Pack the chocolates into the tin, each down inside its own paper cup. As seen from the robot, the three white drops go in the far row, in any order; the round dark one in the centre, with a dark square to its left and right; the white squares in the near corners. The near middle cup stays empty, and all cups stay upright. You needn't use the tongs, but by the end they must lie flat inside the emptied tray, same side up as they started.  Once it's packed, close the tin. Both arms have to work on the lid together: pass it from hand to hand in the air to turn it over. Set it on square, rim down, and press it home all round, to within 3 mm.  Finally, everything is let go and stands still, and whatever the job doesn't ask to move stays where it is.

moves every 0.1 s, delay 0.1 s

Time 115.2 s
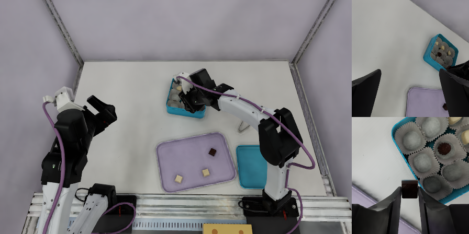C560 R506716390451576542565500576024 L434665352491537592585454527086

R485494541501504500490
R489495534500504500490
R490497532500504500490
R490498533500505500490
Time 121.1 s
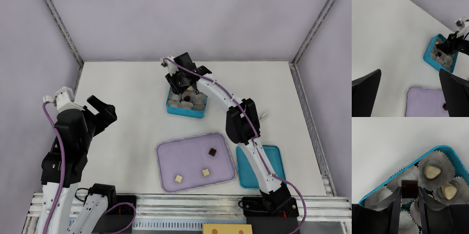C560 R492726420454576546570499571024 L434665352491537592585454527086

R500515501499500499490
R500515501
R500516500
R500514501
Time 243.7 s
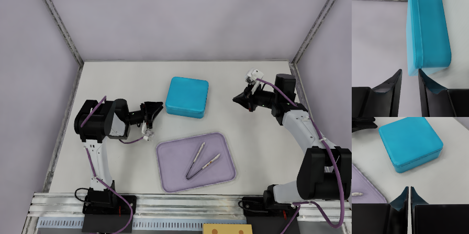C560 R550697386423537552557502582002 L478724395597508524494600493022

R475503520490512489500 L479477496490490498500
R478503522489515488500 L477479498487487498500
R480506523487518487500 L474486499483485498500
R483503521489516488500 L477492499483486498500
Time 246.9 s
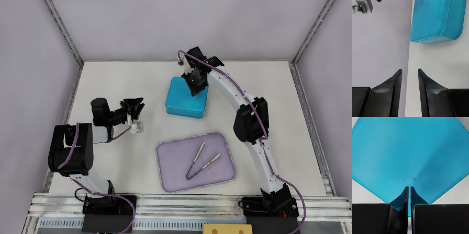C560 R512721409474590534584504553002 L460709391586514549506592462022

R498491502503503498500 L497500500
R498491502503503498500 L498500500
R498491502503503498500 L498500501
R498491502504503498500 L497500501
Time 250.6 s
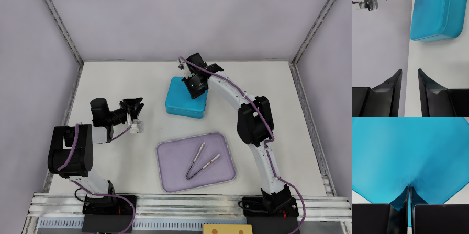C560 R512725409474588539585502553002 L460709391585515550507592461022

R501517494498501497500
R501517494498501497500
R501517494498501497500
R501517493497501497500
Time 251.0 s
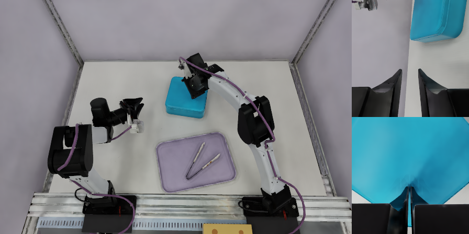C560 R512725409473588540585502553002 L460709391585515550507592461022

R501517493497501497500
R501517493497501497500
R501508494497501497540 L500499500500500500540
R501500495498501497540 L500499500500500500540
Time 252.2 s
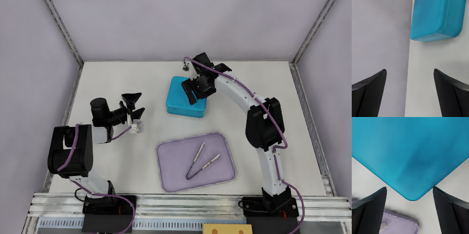C560 R519719399471589535583505555069 L460709391585515550506592462069

R517460499525490516500
R516468498525489516500
R516477493521489513500
R518474490522489514500
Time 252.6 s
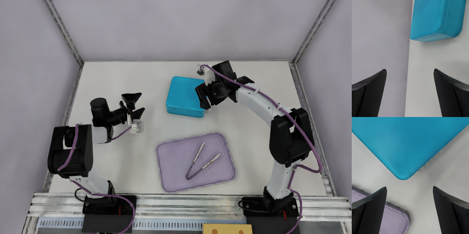C560 R528715393459579544579507561069 L460709391585515550506592462069

R518469494524489515500
R516472492522489513500
R514472493521490512500
R509473496520490510500
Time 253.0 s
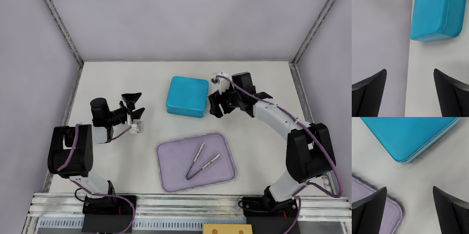C560 R537714387448569551574507567069 L460709391585515550506592462069

R508477494517491509500
R506479496515492507500
R505479498514493507500
R505481498513494506500
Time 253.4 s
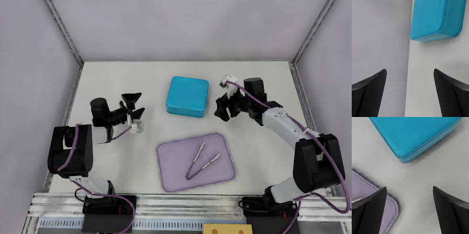C560 R540711385440559553569506572069 L460709391585515550506592462069

R504483497511494505500
R504483496511495504500
R503483497510495504500
R504485497510496504500
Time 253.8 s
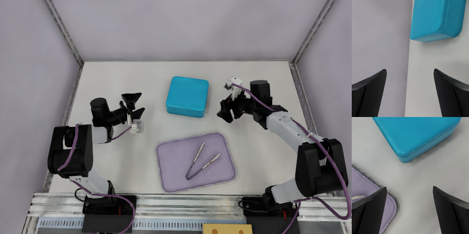C560 R542710383436555554567505574069 L460709391585515550506592462069

R504485497509496504500
R502487498508497503500
R500486499508497502500
R499487501507497502500
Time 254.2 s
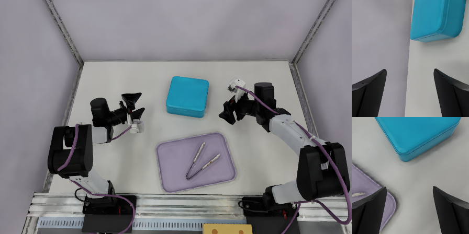C560 R544710382434552554565504576069 L460709391585515550506592462069

R499487501507498501500
R500488501506498501500
R500489501506499501500
R500489501506499501500
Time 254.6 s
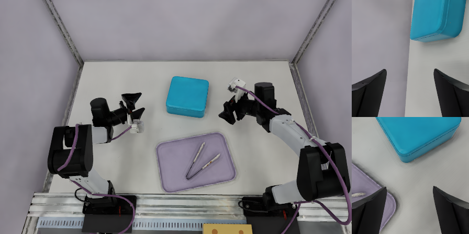C560 R543709382433551554564504576069 L460709391585515550506592462069

R500489501506499501500
R500489501506499501500
R500489501506499501500
R500489500506499501500
R500489500505499501500
R500489500505499501500
R500489501505499501500
R500489501505499501500
R500489501506499501500
R500489501505499501500
R500489501505499501500
R500489500505499501500
R500489501505499501500
R500489501505499501500
R500489501505499501500
R500489500505499501500
R500489501505499501500
R500490501505499501500
R500492501505499501500
R500492501505499501500
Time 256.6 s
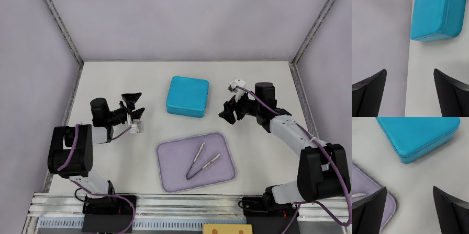C560 R543709382433550554564503577069 L460709391585515550506592462069

R501492501504499501500
R501493500504499501500
R501492500504499500500
R500493500504499500500
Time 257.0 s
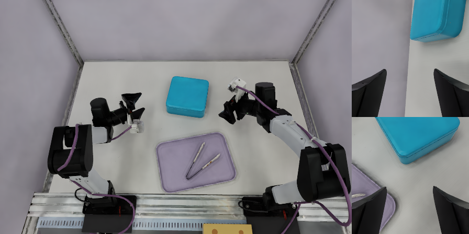C560 R543709382432549555564503577069 L460709391585515550506592462069

R500493500504499500500
R500493500504500501500
R500493500503500501500
R500493500503500501500
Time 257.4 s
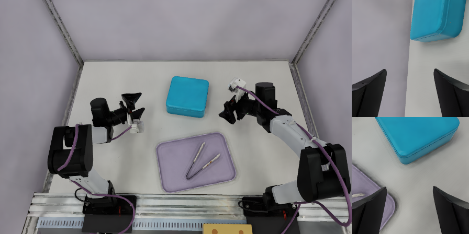C560 R543708382432549555564502577069 L460709391585515550506592462069

R500493500503500501500
R500493501503500501500
R500493500503500501500
R500493500503500501500
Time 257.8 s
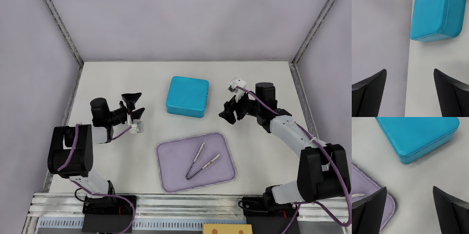C560 R543708382432549555564502577069 L460709391585515550506592462069

done
